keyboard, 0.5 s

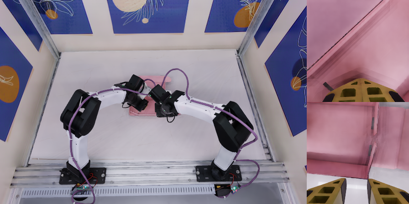R 48 890 468, -8 94 34, 100 6 7, 26. L -57 939 533, 37 91 21, 72 -14 -68, 0. Camera 955, 0 86 51, 100 0 0

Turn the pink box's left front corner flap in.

R> f25 w10 x1
